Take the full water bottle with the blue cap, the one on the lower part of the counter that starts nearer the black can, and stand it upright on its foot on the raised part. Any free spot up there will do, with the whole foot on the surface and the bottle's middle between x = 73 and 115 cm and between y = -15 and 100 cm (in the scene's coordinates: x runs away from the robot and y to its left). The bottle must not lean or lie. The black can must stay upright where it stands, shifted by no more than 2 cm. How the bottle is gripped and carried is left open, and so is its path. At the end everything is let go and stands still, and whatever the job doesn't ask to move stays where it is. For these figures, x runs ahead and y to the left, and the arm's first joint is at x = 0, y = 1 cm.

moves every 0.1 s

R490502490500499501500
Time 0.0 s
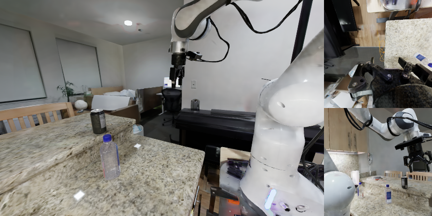C514 R517514416498599515451512414088e603436321

R481503479500497502500
R464507461499495504500
R451510446499493506500
R443512437499492508500
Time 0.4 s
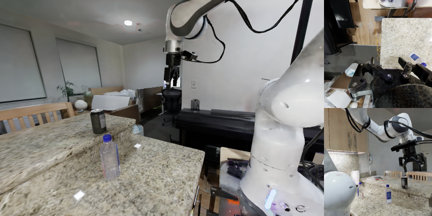C514 R507515406495599514457510411088e603436321

R441513434499492509500
R443514435499493509500
R444515436499493509500
R443516438499493508500
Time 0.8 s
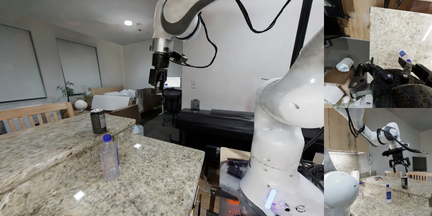C514 R489519387486598513465507407088e602436322

R442518439498493508500
R441520440498493508500
R440521440498492508500
R440524441498492508500
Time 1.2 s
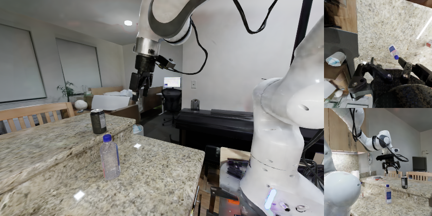C514 R471524369478597511473505404088e596434325

R439526442498493507500
R443527449498494507500
R446527455497494506500
R453526466497495505500
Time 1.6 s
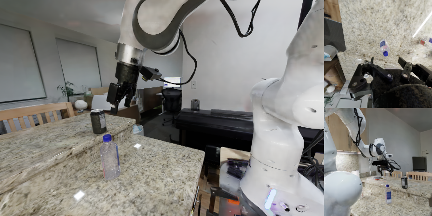C514 R455532354471595508481503402088e586433327

R460525475497496504500
R470521485498498503500
R477517491498499503500
R485510495
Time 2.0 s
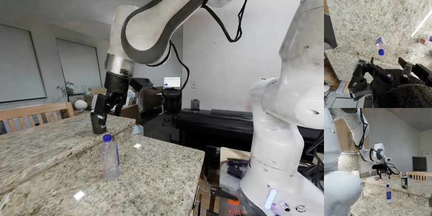C514 R448539350469595506484501401088e577433329

R490503497
R493499497
R495497497
R495497497
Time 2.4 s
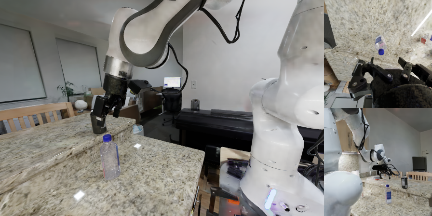C514 R447539350468595506484501401088e575433330

R496498497
R496499497
R498500498
hold
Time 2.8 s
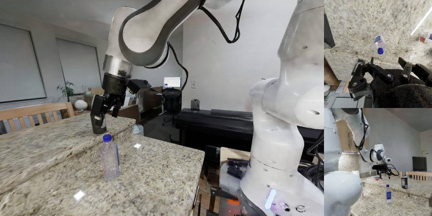C514 R446539349467594505484500401088e575433330

hold
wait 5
R497512505
R494525509
R491538512
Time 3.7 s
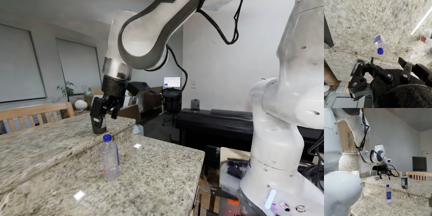C514 R445542350466594505484499401088e572434331

R490547514
R492544514
R494537512
R496524509
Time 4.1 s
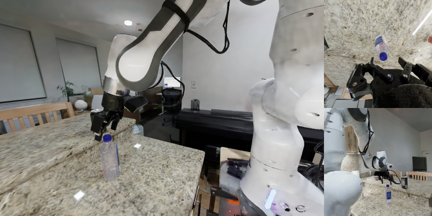C514 R442554352467594504483499401088e563435333

R497514507
R499506506
R499503506
R500501506502499500460
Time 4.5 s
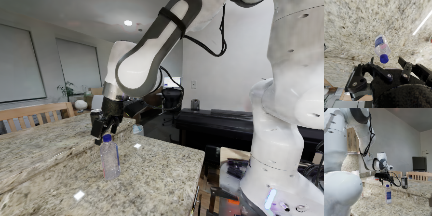C514 R441557352467594504483498401087e560436334

R500501506502499500460
R501500506502499500460
R501500506502499500460
R501500506502499499460
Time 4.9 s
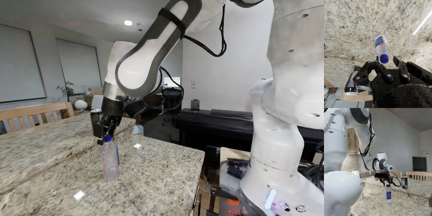C514 R441557352467594504483498401052e560436334

R501500506502499499460
R501500506502499499460
R501501504501499499463
R501501501500500499470
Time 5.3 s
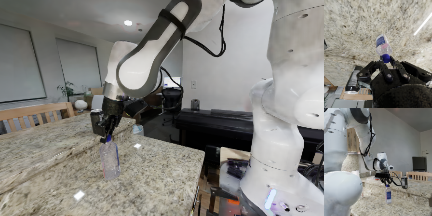C514 R441557353467594505484500401031e560436334

R501501501500500499470
R501501501500500499470
R501501501
R502501501
R502501501
R502501501
R502501501
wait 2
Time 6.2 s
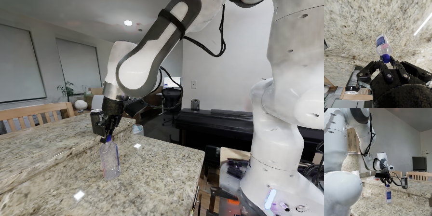C514 R441557353467594505484500401031e560436334

hold
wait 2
R500490500
R498478501
R491460502
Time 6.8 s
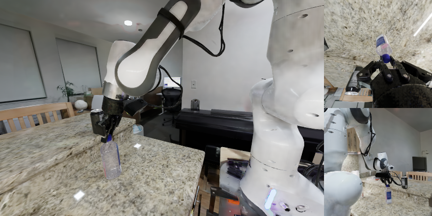C514 R441557354469595505484500401031e560436334

R483442502
R472424502501499504490
R476433500501499505490
R474429500501499505490
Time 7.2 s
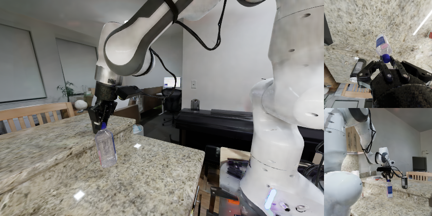C514 R436544356470595505483500401031e562436334

R468430502500499504490
R460427504500499503490
R447428508500499503490
R436435511500499503490
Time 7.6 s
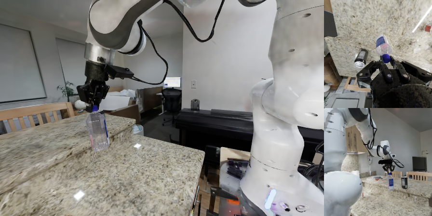C514 R428526359470595506483501401031e561436334

R446455507500499503490
R445470507500499503490
R446479506500499503490
R443479506500499503490
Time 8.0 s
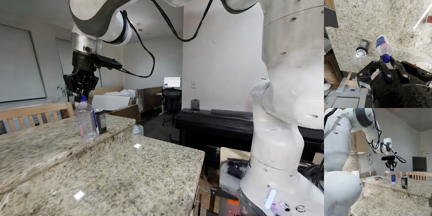C514 R416520364470595506483501401031e552439337

R453479503499499503490
R451480504499499503490
R449482505499498503490
R444483506500498504490
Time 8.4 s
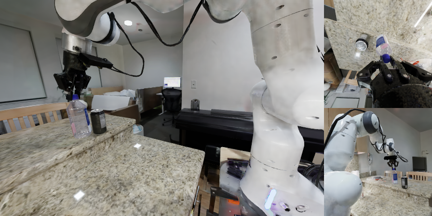C514 R405519368471595506483501401031e542445340

R452485503500498504490
R451492503500499504490
R452497502500499503490
R454497501500499504490
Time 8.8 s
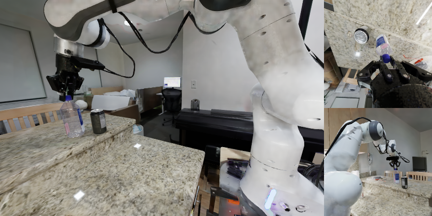C514 R395521372471595506483501401031e532451343

R459502499499498504490
R466504496499498504490
R474502494500498504490
R480500492500499504490
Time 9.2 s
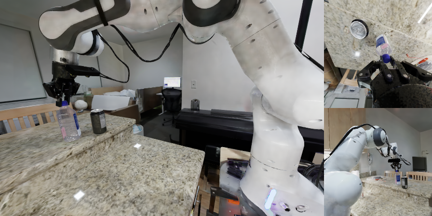C514 R389526374471595506483501401031e526458345

R484496491500499504490
R486492490500499505490
R488494490500499504490
R488497489500499504490
R489498489500499504490
R489500489500499505490
R489502489500499505490
R489503489500499505490
R489504489500499504490
R489504489500499504490
R489504489500499504490
R489504489500499504490
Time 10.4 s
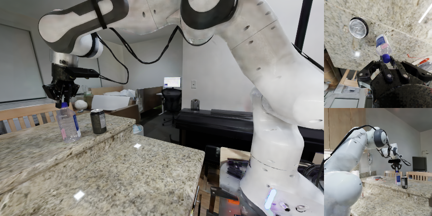C514 R388528374471595506483501401031e524459346

R489504489500499504490
R490504490500499504490
R493504491499499503490
R497504493
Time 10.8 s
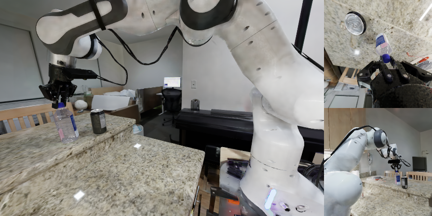C514 R385528373468594506484501401031e524459345

R500504495
R500504495
R500504497499500500540
R500503500499500500540
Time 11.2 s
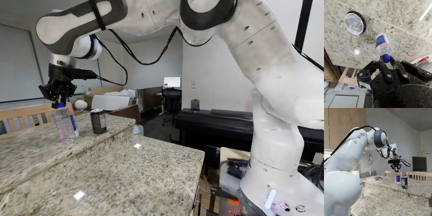C514 R385528373468594506484501401035e524460345

R500502500499500500540
R500499500499500501540
R503485499499500501540
R506473499499500501531
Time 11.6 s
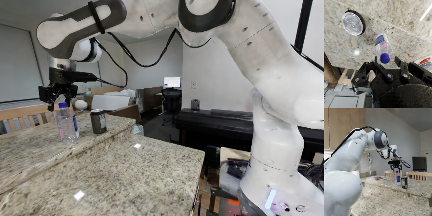C514 R384531373468595506484501401071e523460345

R510457498499500501522
R513443498499500501513
R516440497
R518443497
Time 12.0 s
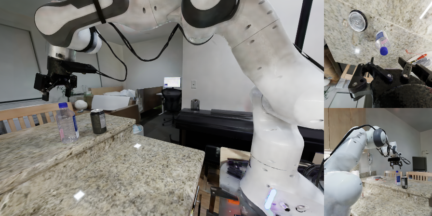C514 R384520373465594507484501401088e525458345

R517456497
R515468497498500497500
R512480497498500497500
R510486497498500498500
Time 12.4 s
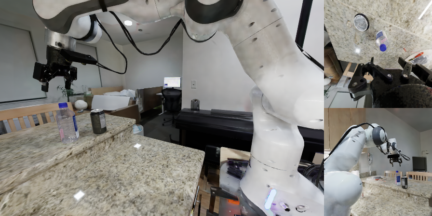C514 R386513373466594507484502401088e527456344

R509488497
R509489497
R509489497
R509489497
R509489497
R507490498
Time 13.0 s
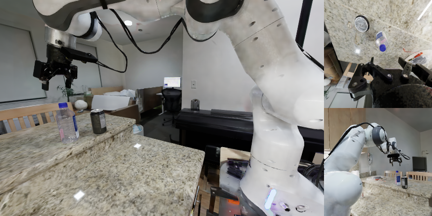C514 R387511373467594507484501401088e527456344

R505494499
R503498500
hold
R500503500
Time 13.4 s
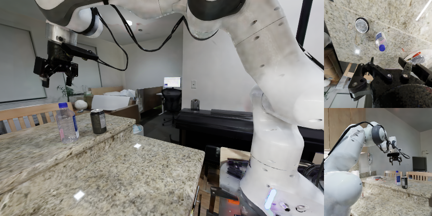C514 R389509373467594506483500401088e528455344

R499503500
R499503500
R499503500
R499503500
R499503500
R499502500
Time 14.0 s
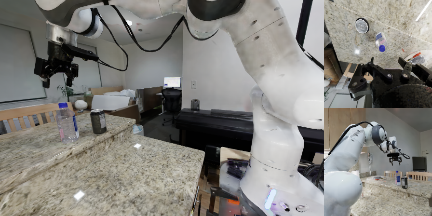C514 R389509373467594505484500401088e528455344

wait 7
R498500500
hold
R498500500
hold
hold
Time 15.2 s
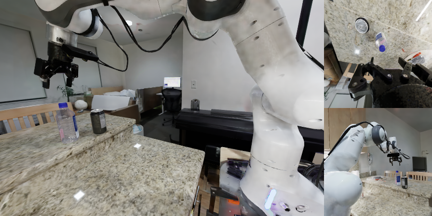C514 R389510373467594505484500401088e528455344

hold
hold
hold
hold
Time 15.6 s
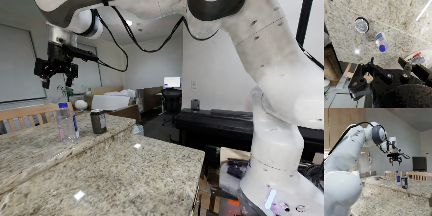C514 R388510373467594505484500401088e528455344

hold
hold
hold
hold
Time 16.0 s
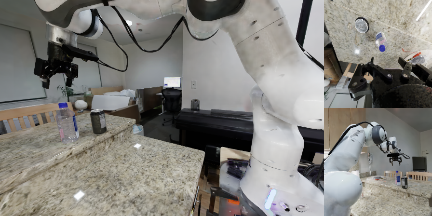C514 R388510373467594505484500401088e528455344

done
